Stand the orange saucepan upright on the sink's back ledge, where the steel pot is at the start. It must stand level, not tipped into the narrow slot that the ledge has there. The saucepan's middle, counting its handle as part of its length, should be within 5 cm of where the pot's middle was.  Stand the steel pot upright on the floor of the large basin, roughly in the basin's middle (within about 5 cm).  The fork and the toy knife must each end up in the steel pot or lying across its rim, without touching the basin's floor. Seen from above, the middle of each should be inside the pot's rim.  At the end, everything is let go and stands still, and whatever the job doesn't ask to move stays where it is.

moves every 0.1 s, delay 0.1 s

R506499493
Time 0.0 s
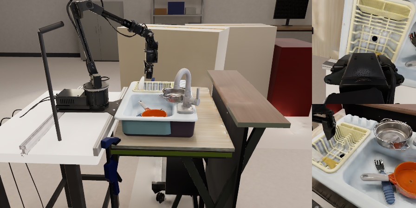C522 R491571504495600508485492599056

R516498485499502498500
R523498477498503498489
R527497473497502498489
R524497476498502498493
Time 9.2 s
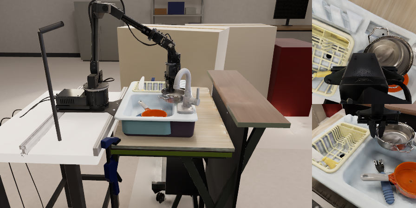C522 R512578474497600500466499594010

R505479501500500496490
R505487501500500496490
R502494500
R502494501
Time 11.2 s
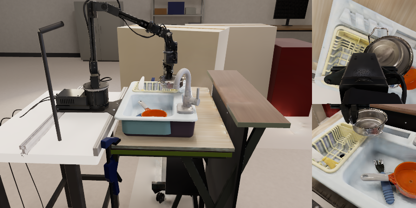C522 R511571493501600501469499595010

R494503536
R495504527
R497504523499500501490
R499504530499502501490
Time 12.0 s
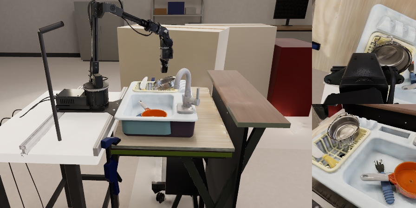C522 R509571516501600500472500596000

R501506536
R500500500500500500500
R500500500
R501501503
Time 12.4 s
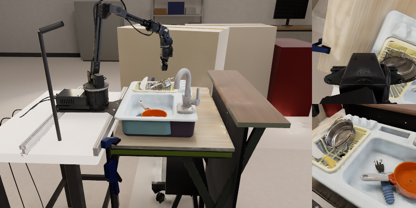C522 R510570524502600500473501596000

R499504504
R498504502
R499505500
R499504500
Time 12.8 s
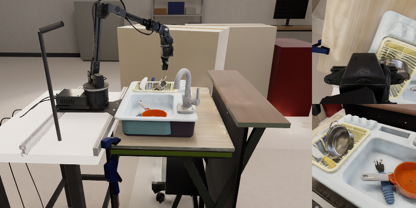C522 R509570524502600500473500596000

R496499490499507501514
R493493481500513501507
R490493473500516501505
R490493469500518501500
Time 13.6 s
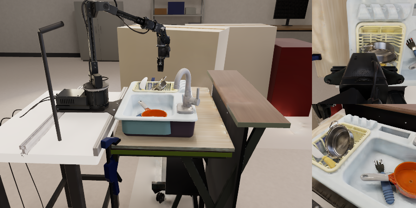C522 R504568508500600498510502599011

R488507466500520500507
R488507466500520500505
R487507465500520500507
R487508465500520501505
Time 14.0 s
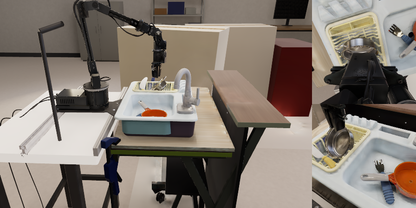C522 R500570494498600498537502593020

R487508466500520501507
R488507466500521500505
R487507466500521500508
R487508466500521500505
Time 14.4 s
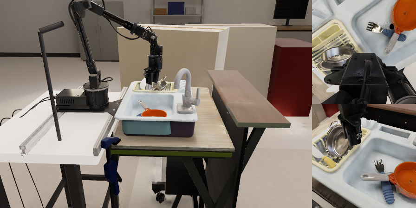C522 R495573480497600498561503579028

R488509468501521500507
R488509471501520500505
R492506482500512500500
R493507487500511500505
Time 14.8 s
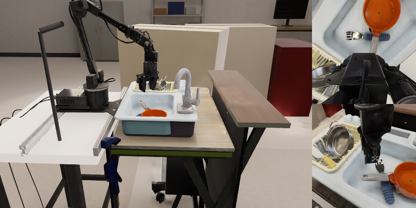C522 R491576468496600499580503560036

R494509486500512500500
R493509487500510501500
R495510492501505501500
R496512496
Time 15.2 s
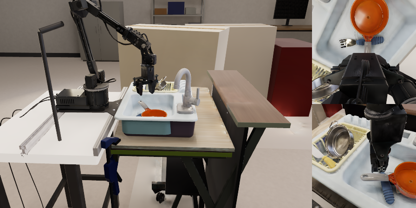C522 R490577463498600499587502550040

R496513497
R496511498
R496510498
R496509498
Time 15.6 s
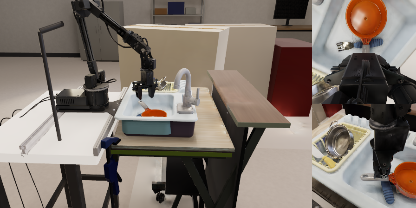C522 R489581462498600499588502547040

R496510498
R496508499
R497505500
R498503500
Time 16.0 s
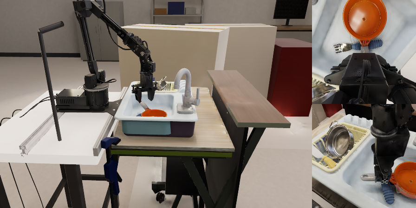C522 R489583461497600499588503547040

R497503500
R497503500
R498502501
R499502501
hold
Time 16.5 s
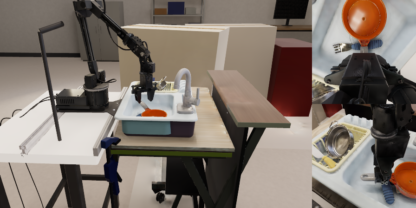C522 R489583461497600500588503547040

hold
hold
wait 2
R500509499499501499500
R500518499
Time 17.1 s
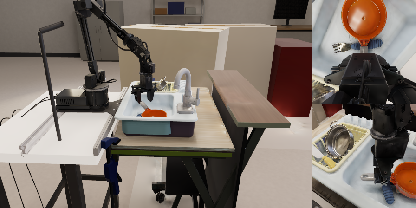C522 R489584461498600500588502548040

R498518500
R498514500
R499507500499501501460
R500502500499501501460
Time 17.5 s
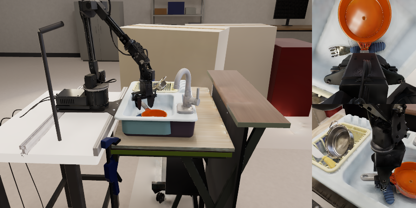C522 R488590461498600499588502548033

R501500500499500500474
R500500500500500500481
R501500500500501500481
R501500500500501500481
R501490500
R501479499
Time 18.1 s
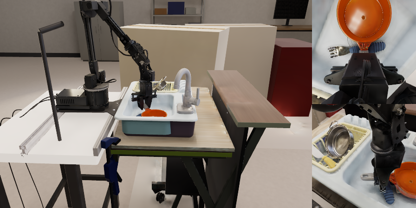C522 R488591461497600499588503547019

R502464500500500499490
R505452499499500496490
R507452498498500495490
R506459498499499496490
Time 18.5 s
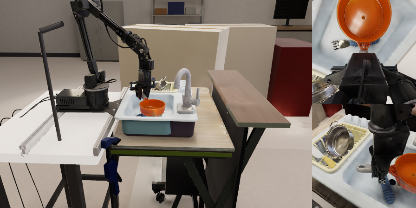C522 R487579462495600501588504547019

R504476499
R503490499
R501496500
R501496500
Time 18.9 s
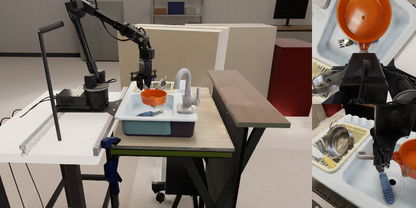C522 R488571461498600500588502547019

R501496500
R501496499
R502497499
R501498500
hold
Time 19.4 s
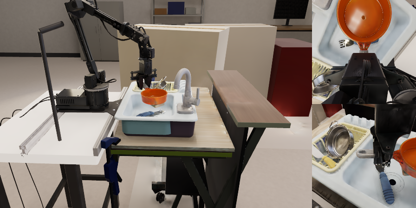C522 R488571461498600500588502547019

hold
hold
hold
R505500509500495500490
R511500519500490500490
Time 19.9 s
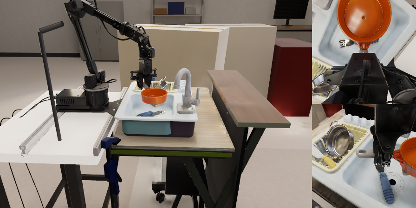C522 R489570461498600500588502547019

R516501525500485501490
R519501527501481501490
R524502525501482501490
R526503521501484501490
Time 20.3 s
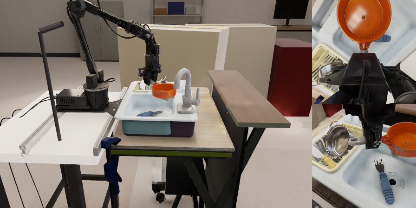C522 R496569470500600499577500564019

R519503513500489501490
R517505508500490501490
R518505506501489501490
R518505506501489501490
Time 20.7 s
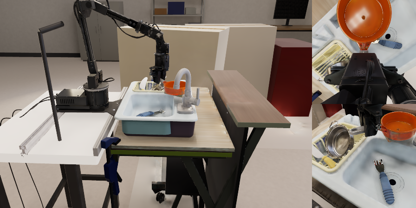C522 R504570475500600499565500576019

R511504504500493501490
R506508503
R504511502
R503511502
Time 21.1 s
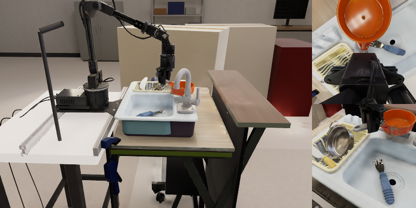C522 R508571476499600500559501580019

R504510502
R503508502
R501509501
R500510501
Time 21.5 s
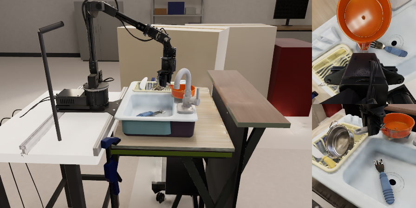C522 R509573476498600500559501581019

R500510501
R500507501500500501515
R499505501500500501515
R499504501500499501512
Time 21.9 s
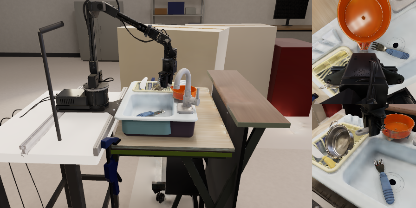C522 R510574476499600500559501581026

R499504501
R499504501
R499504501
R500503501
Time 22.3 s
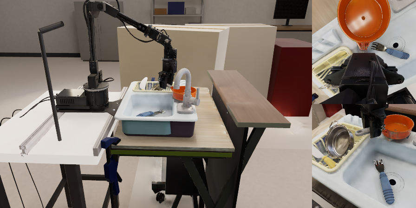C522 R510575476499600500559501581032

R500502501
hold
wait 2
R500489500
R500477500
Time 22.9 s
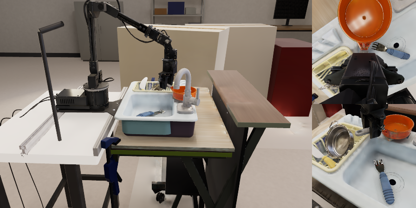C522 R510575476499600500559501581032

R499472500501491499500
R502470500501483498500
R497478496500482499500
R493486492500482499500
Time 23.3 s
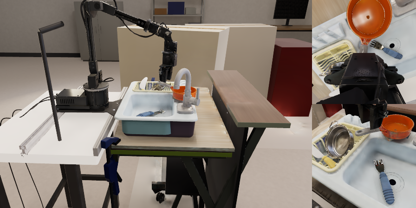C522 R509567476497600500544501590032

R490494490500482499500
R490500489500482499500
R488505487501482500505
R485509486501482501505
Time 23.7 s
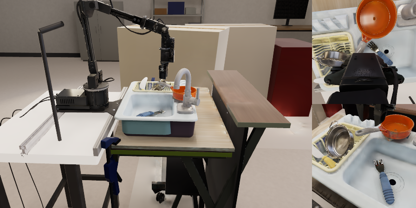C522 R506565474498600500514500599033

R485511485500483500500
R484513485500483499500
R483513484500483499500
R482513484501483500500
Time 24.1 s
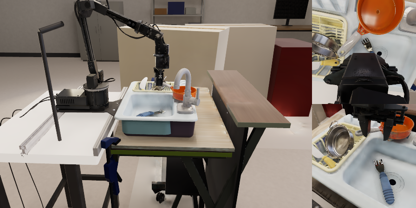C522 R501570469498600500485500599037

R484514484501483500500
R484514485501483500500
R486514487500483500500
R486516489500482500500
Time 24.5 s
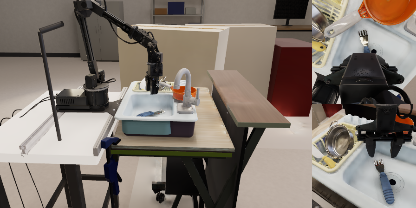C522 R495576463498600501458499591037

R488518490500487500505
R489519491501493501505
R492515493501496501500
R494514497
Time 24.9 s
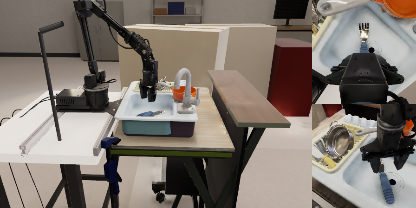C522 R491582459500600500441500581041

R496513498
R496512499
R497510499
R497509499
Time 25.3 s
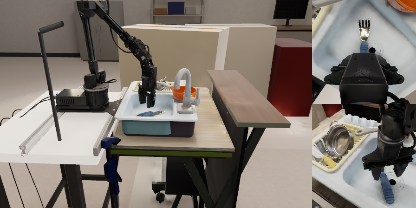C522 R490587459500600500441500580041

R496509499
R496508499
R497508499
R498506499
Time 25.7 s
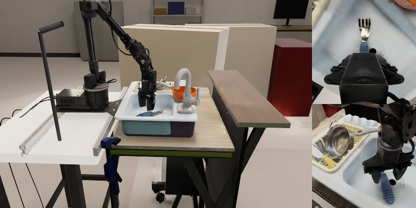C522 R490590458500600500441500580041

R497503499
R498501499
R498501500
R498500500
R498500499
hold
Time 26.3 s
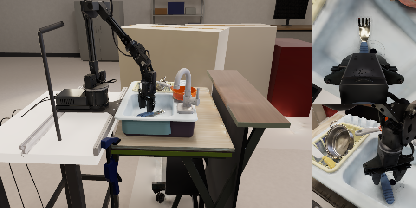C522 R490591458499600500441499581041

hold
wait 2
R499506501
R499512501
R499515501
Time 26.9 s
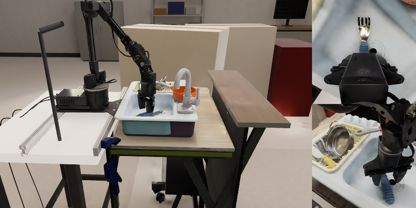C522 R490592458500600501441499581041

R499514501
R499511501
R500509500
R501505500500499500460
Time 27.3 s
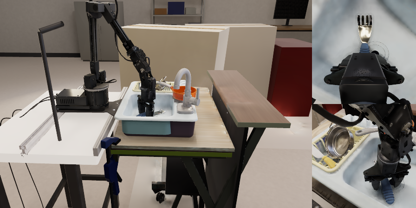C522 R489597458499600501442499581041

R500502501500499500460
R500500501500500499472
R500500500500500499478
R501500500499500500478
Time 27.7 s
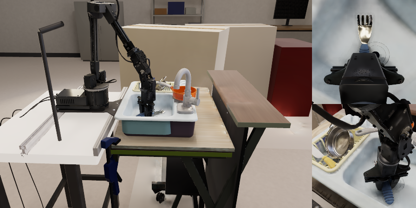C522 R489598458499600501441499581022

R501500500499500500478
R501490500
R501480499
R502465498
R504454498499500498490
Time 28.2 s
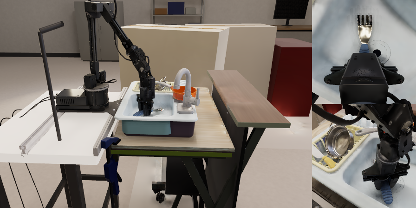C522 R488594459497600503441496581022

R508454496498501496490
R507459496498501496490
R504476497498501497490
R503490498
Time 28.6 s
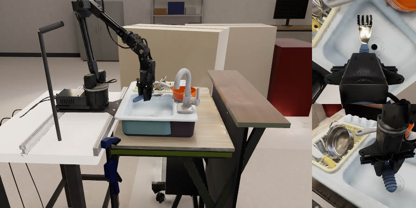C522 R489580459499600503441497581022

R502497498
R502497498
R501497498
R501497498
R501497498
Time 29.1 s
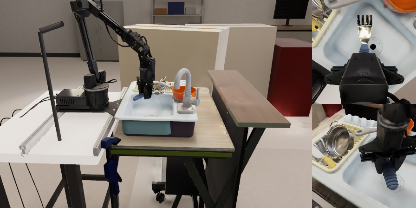C522 R489579459500600502441498581022

R502498499
hold
hold
hold
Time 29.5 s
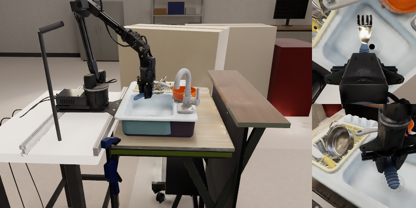C522 R490578459500600501441499581022

R501487505
R501476510
R504462519500501499490
R506455528
R508469533500500499490
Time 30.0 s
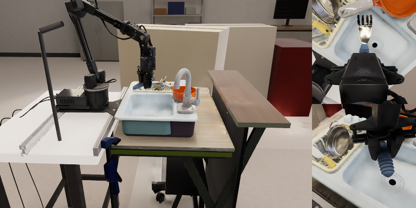C522 R490567463499600502445497583022

R507486536
R505495537
R504497525
R504501524500499500490
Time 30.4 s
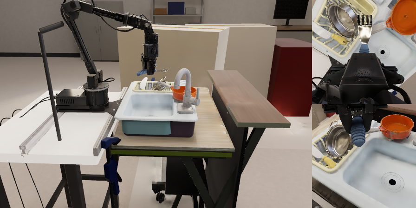C522 R492561477499600502445498584022

R504505531
R505507538500499501490
R504506525
R505508526
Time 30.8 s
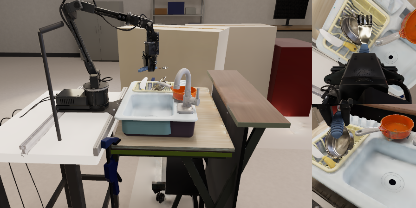C522 R493561488498600501447498585022

R506508532500500500490
R506509538
R505506526
R505507526500500500490
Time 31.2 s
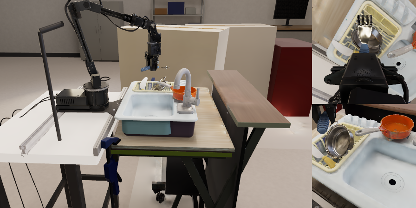C522 R495563499498600501447498585022

R505508532
R505509538
R504507527500499501490
R505507527
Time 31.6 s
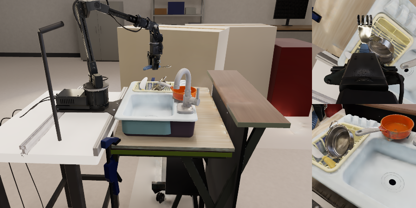C522 R497565510498600500448499586022

R505508533501501501490
R505510538
R503508527
R503511526
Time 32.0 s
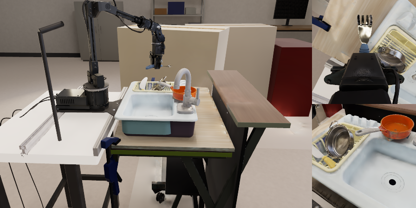C522 R499567522497600500449499586022

R504516530500501500490
R504519534
R502527527
R502534520
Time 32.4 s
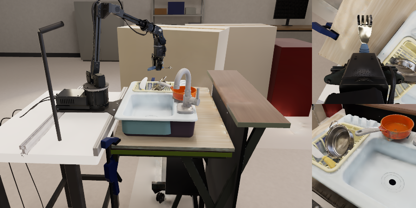C522 R501573533498600500451499587022

R500524510
R498527504
R499534502
R498527501
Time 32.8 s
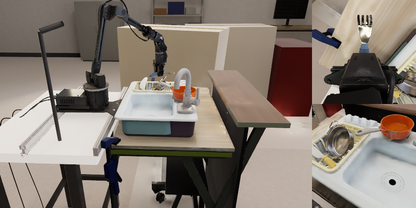C522 R503581537500600502450499587022

R495528499
R497528500
R496529499
R495520498
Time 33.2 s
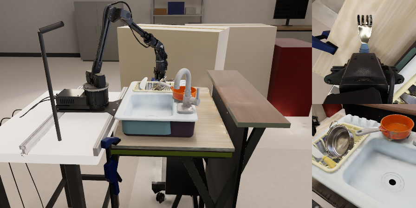C522 R504591537500600502450499587022

R497515500
R497516500
R496518499
R496515499
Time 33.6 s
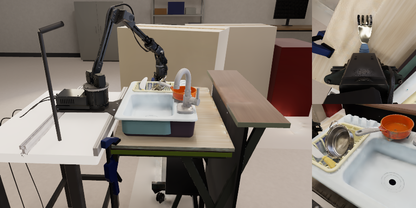C522 R504596537500600501450499587022

R496513499
R497511499
R496511499
R497512499
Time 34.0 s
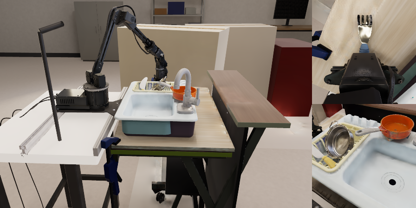C522 R504600537500600501450499587022

R497512499
R496509499500500501515
R496506499500500501515
R497505499499500501513
